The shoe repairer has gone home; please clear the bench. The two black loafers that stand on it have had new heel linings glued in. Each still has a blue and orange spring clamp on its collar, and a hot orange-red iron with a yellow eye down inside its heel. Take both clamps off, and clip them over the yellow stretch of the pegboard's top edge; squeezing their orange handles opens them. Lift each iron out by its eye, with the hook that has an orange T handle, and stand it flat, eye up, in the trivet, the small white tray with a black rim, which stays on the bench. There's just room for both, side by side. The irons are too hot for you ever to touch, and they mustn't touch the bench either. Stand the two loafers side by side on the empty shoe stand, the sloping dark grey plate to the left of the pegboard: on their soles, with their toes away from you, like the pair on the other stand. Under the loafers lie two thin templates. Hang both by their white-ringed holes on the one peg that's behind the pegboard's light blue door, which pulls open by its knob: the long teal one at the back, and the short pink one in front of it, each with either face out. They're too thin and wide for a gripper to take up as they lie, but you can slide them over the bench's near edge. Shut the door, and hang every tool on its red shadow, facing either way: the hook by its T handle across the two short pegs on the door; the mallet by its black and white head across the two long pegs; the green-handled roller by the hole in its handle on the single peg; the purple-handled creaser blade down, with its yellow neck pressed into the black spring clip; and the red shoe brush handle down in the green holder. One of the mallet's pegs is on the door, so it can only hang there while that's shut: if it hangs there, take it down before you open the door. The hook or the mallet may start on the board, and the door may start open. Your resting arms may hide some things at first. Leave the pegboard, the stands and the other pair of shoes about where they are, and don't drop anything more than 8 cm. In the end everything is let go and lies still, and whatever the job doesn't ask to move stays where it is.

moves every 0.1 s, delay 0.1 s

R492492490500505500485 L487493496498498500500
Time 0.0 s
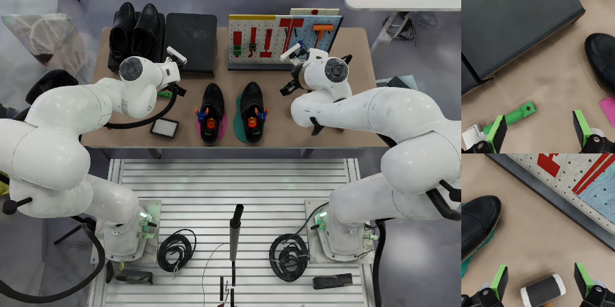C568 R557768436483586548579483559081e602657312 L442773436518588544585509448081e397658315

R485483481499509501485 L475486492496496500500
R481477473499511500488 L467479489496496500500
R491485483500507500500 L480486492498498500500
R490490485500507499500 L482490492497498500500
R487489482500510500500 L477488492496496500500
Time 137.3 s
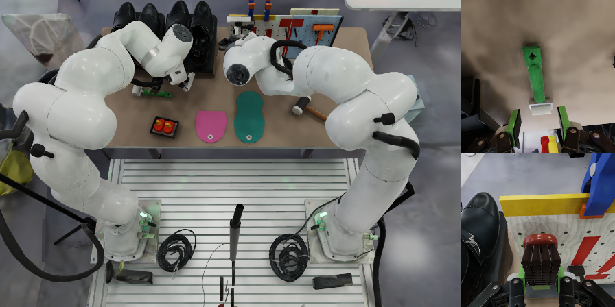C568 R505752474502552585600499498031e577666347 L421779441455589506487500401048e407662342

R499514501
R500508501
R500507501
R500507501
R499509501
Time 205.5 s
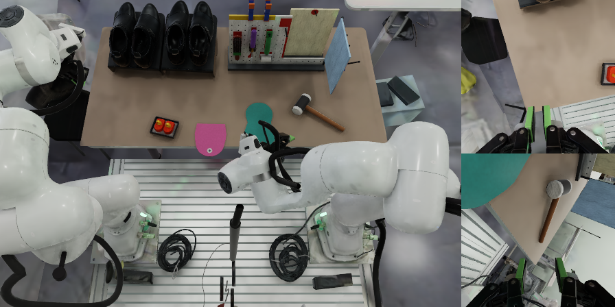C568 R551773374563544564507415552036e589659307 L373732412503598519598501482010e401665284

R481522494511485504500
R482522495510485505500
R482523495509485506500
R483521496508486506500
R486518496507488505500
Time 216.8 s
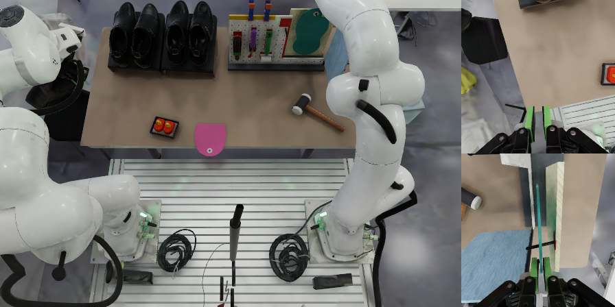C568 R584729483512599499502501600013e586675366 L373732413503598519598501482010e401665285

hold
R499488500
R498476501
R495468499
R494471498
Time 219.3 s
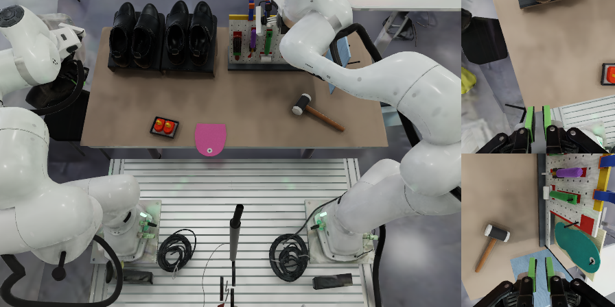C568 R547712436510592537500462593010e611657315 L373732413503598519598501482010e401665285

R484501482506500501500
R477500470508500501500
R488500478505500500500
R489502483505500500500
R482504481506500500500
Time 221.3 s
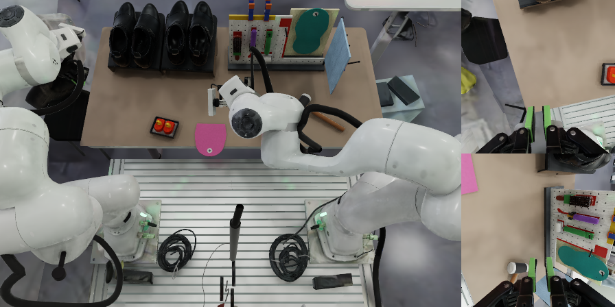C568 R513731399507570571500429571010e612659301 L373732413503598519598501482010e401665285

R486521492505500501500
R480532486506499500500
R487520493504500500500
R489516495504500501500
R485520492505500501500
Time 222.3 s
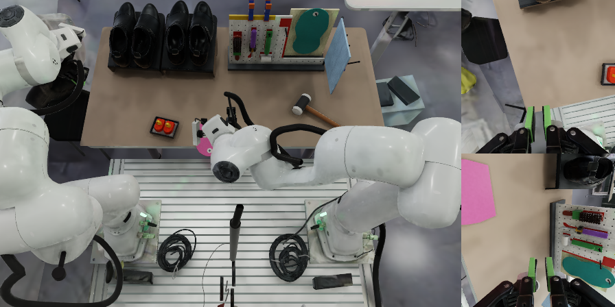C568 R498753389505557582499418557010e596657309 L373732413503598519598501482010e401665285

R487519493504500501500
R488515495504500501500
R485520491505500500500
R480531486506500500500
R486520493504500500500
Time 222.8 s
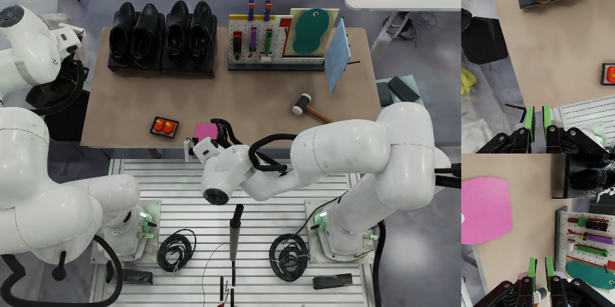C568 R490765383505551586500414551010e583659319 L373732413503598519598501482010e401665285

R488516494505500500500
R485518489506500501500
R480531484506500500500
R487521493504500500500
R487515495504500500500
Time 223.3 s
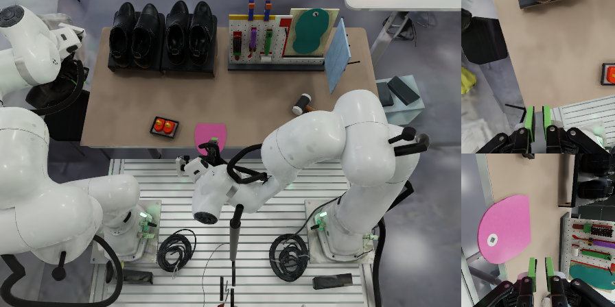C568 R483776378505543590500410543010e567666331 L373732413503598519598501482010e401665285

R485519490505499500500
R481529486506500500500
R487521493505500500500
R489512496503500500500
R491510494503500501500
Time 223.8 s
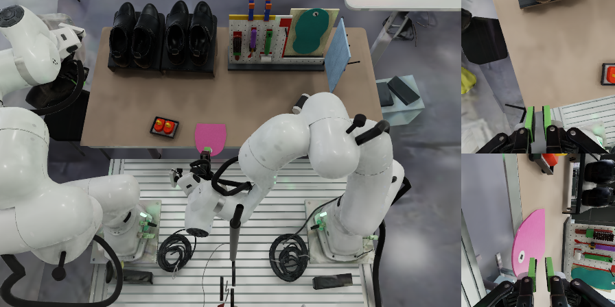C568 R476785374504536593500407536010e553676336 L373732413503598519598501482010e401665285

R491515493503500500500
R492514496503500500500
R494508498
R495505497502500500500
R496506496
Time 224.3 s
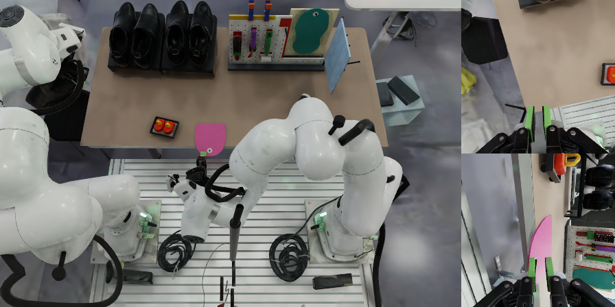C568 R473790371504533594501406533010e547681337 L373732413503598519598501482010e401665285

R496507497502500500500
R496507498
R496506498502499500500
R497504499
hold
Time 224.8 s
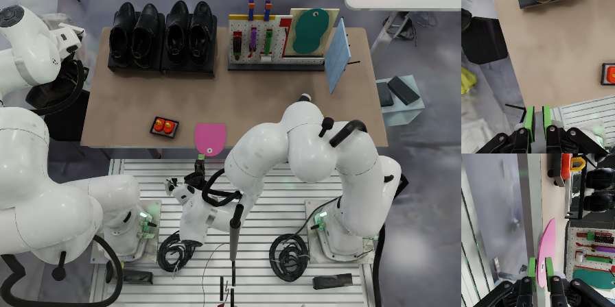C568 R471793370503530595501405530010e544684337 L373732413503598519598501482010e401665285

hold
hold
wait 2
R500501504504500499526
R501502509509500499526
R500504512512500500524
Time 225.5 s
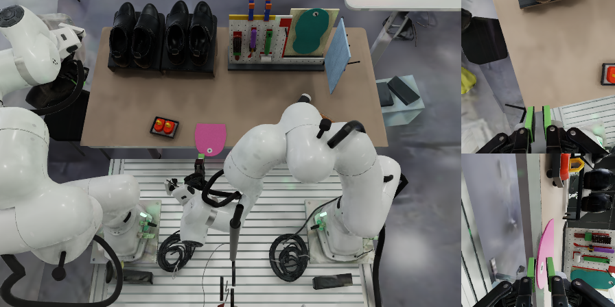C568 R472793372503524597500403524021e542686336 L373732413503598519598501482010e401665285

R499504511511500500516
R499501510509500500507
R499500508508500500500
R500501507507500500500
R500502506507501500500
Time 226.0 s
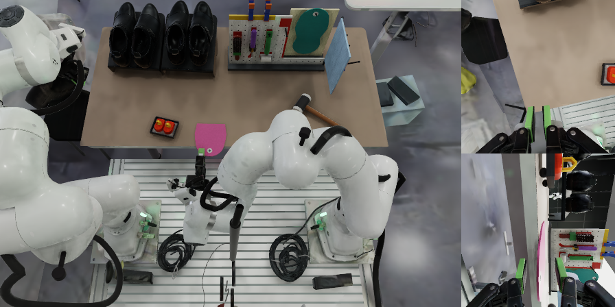C568 R472794377503508600500400508036e537693335 L373732413503598519598501482010e401665285

R500501507506501500500
R499501507507500500500
R499500505505500500500
R500501501
hold
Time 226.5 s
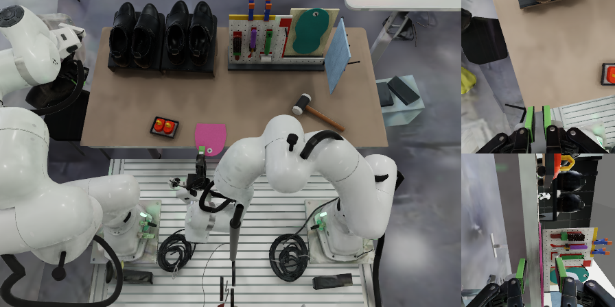C568 R471795380503499600500400499036e533698334 L373732413503598519598501482010e401665285

hold
hold
hold
R501499500500500500464
R500499500500500500464
R500500500500500500467
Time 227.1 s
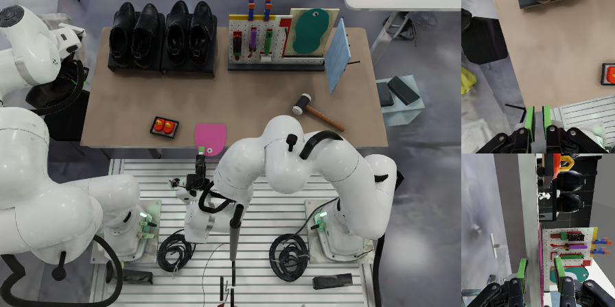C568 R471795379503499600500400499025e533698334 L373732413503598519598501482010e401665285

R500500500499500500476
R500500500499500500485
R500500500500500500493
hold
hold
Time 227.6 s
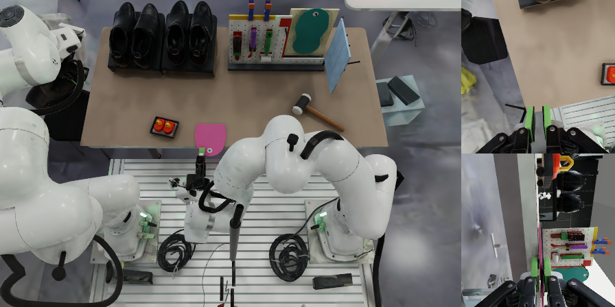C568 R472795379503499600500400499004e534696334 L373732413503598519598501482010e401665285

R500488500
R500475501
R505465504497500500497
R510465507495500500497
R521464517491499500497
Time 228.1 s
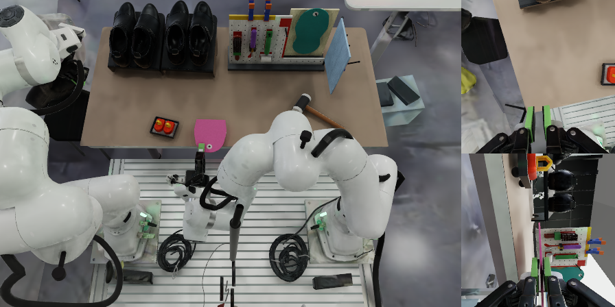C568 R473783381504502600500400502004e543687333 L373732413503598519598501482010e401665285

R529463523487499500497
R534462528485499500497
R533461527485500500497
R532465525485500500497
R532464525485499500497
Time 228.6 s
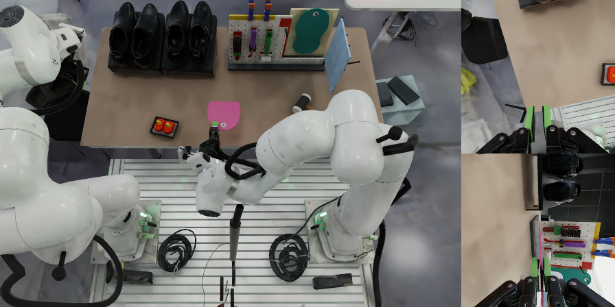C568 R488763395504526596501403526004e572665327 L373732413503598519598501482010e401665285

R533463526486499500497
R532464525485500501497
R531464525485500501497
R531463525485499501497
R533466526485499500497
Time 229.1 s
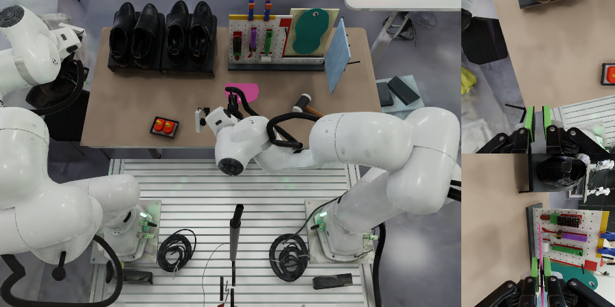C568 R505743409503550587501413550004e598657312 L373732413503598519598501482010e401665285

R533468526484499500497
R529476524485500501497
R524481520488499501497
R521486517489499500497
R513490511492500500497
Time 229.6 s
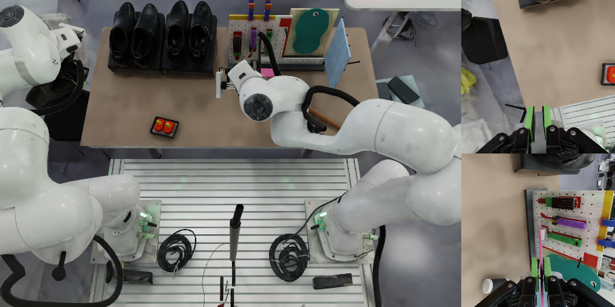C568 R520732422503569573501427569004e610658307 L373732413503598519598501482010e401665285

R515490513492500501497
R519492515490499501497
R526488523488499501497
R516491514492499500497
R513496511491500500497
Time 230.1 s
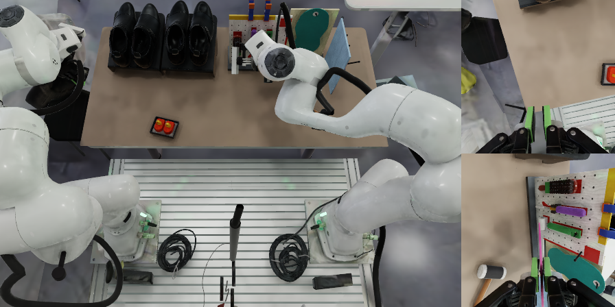C568 R530726430502579561501439579004e613658310 L373732413503598519598501482010e401665285

R518498516489500501497
R527494526487499501497
R515496515492499501497
R512499513492500500497
R519500517489500500497
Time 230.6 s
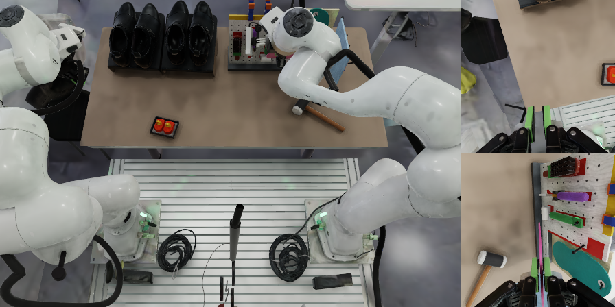C568 R539726438502588547501453588004e612657315 L373732413503598519598501482010e401665285

R528498526486499501497
R514498517492499501497
R512499513492499501497
R518500516490500501497
R529498527487500501497
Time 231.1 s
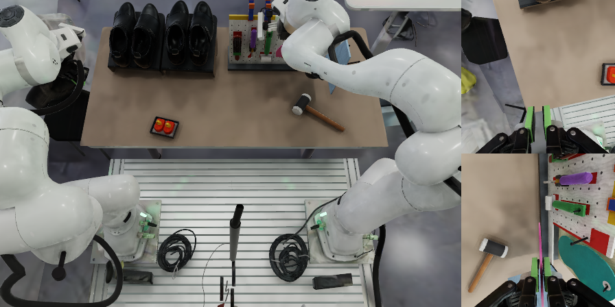C568 R551726448501596529502471596004e607657323 L373732413503598519598501482010e401665285

R515498518492499500497
R511499514492499500497
R519499517490500501497
R529498526487500501497
R515499520492499501497
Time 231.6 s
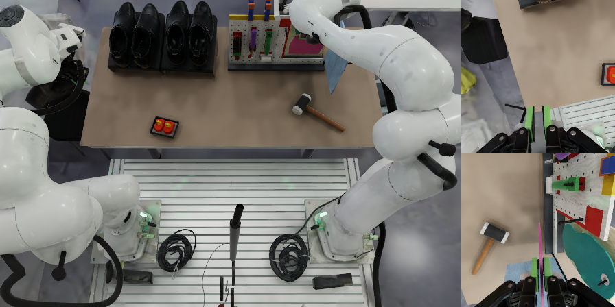C568 R564726458501599511501489599004e599659335 L373732413503598519598501482010e401665285

R506499518494499501497
R508499519495500501497
R514500524495500500497
R507501518496500500497
R501499512
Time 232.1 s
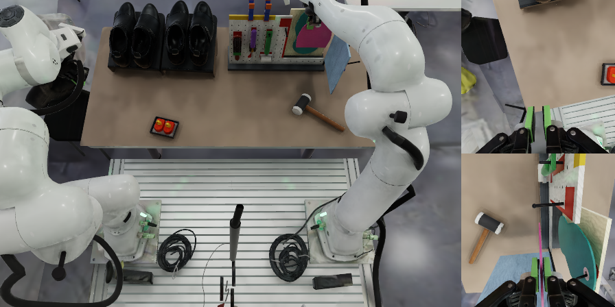C568 R568727468501600502501498600004e590664348 L373732413503598519598501482010e401665285

R502497512
R501500512
R499501509
R499500508
R500499507
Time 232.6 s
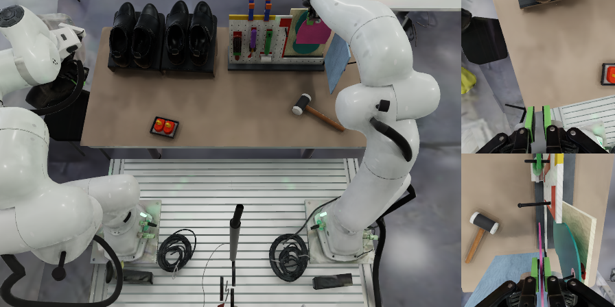C568 R568727473500600502501498600004e587667354 L373732413503598519598501482010e401665285

R501499508499499500497
R500500508
R499499506
R499499502
R499498499
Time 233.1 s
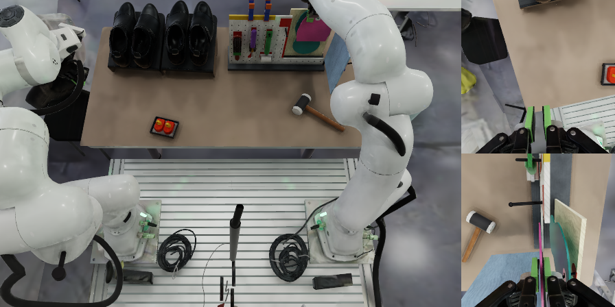C568 R569728475501600501501499600004e586669357 L373732413503598519598501482010e401665285

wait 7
R500502504
R500504507
R500505510
R500504511
R500502510
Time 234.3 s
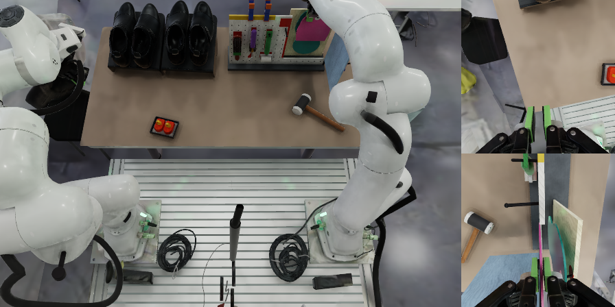C568 R569729478500600501500499600004e585670359 L373732413503598519598501482010e401665285

R500502509
R500502507
R500502507
R500502507
R500502507
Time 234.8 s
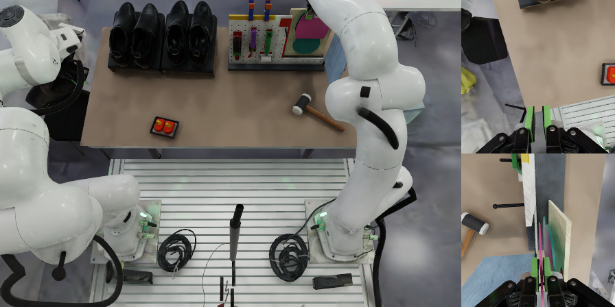C568 R569730481500600501501499600004e584673362 L373732413503598519598501482010e401665285

R500502504
hold
hold
hold
hold
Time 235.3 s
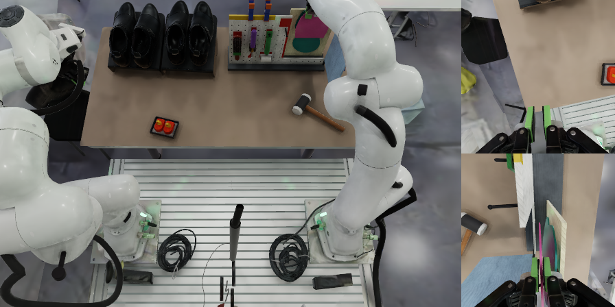C568 R569730482500600501500499600004e584674363 L373732413503598519598501482010e401665285

hold
hold
hold
hold
hold
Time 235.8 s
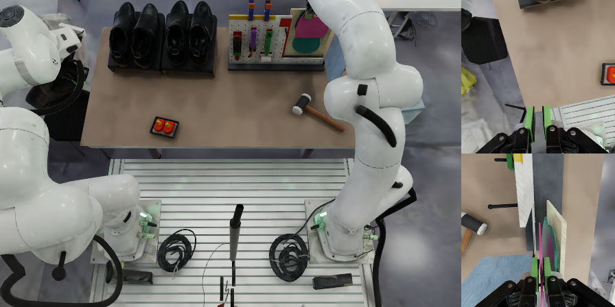C568 R569730482500600501500499600004e584674363 L373732413503598519598501482010e401665285

hold
hold
hold
hold
hold
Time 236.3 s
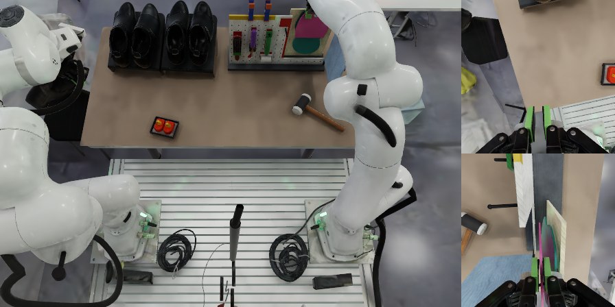C568 R569730482500600501500499600004e584674363 L373732413503598519598501482010e401665285

hold
hold
hold
hold
hold
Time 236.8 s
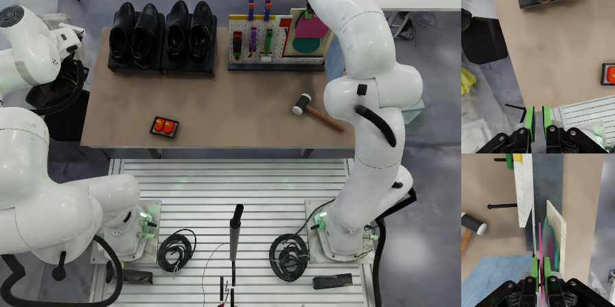C568 R569730482500600501500499600004e584674364 L373732413503598519598501482010e401665285

hold
hold
hold
hold
hold
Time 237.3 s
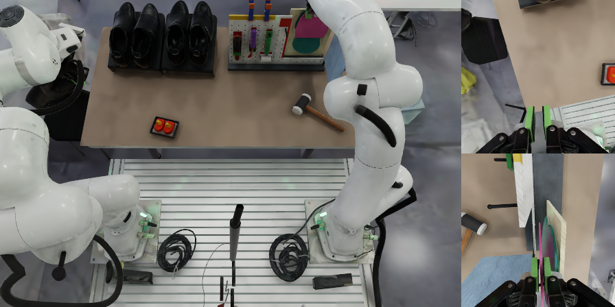C568 R569730482500600501500499600004e584674364 L373732413503598519598501482010e401665285

hold
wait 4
R500500500500501500514
R500500500500501500507
R500500500500500500506
R498499500
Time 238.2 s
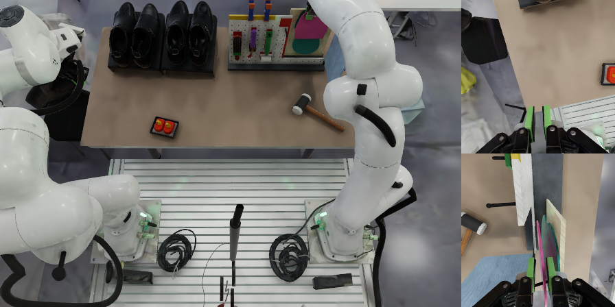C568 R569731482500600501501499600010e584674364 L373732413503598519598501482010e401665285

R498486500
R499474500
R502467497500502501500
R504470496500503501500
R513484487500509500500
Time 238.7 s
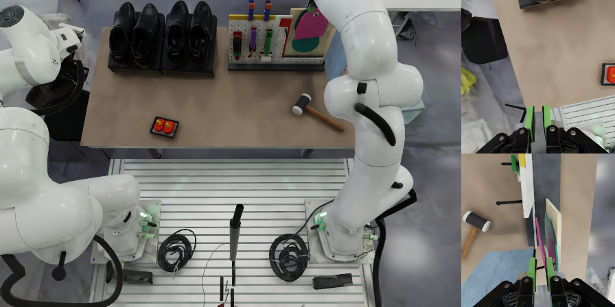C568 R570719481500600501503499600010e585673363 L373732413503598519598501482010e401665285

R520493478499515500500
R520501478500512500500
R519501480501511500500
R521504477500514499500
R519503479500512500500
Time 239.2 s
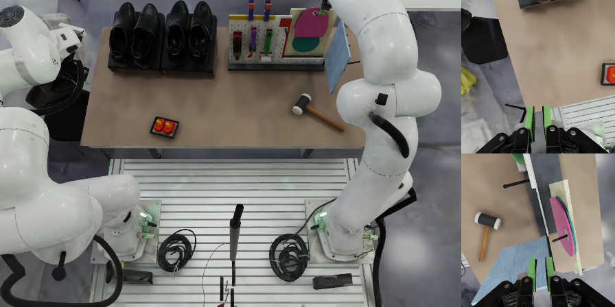C568 R580718471501600500528500596010e591666353 L373732413503598519598501482010e401665285

R520502479501512501500
R521503478501515500500
R519504480500512500500
R518502479501511500500
R520503478500514499500
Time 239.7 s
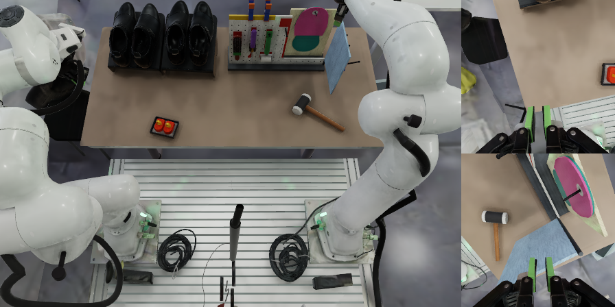C568 R591718461500600500549500587010e599660341 L373732413503598519598501482010e401665285

R519503479500512499500
R519502479501512500500
R521503479501514500500
R519504480501511500500
R519506480501511500500
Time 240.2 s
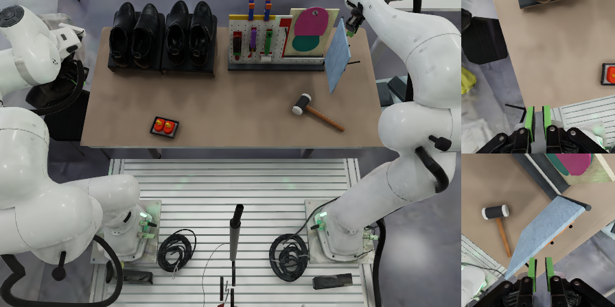C568 R603719450500600500569500573010e607658331 L373732413503598519598501482010e401665285

R518512479500514499500
R513511485500509499500
R501514494
R492523501
R483521500500503500500
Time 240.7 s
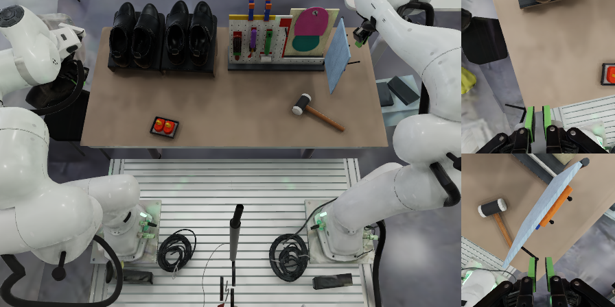C568 R606727444500600499577500564010e611657324 L373732413503598519598501482010e401665285

R476507500501506500500
R466495500501510500500
R464499500500513500500
R465501505500514500500
R465500510500514500500
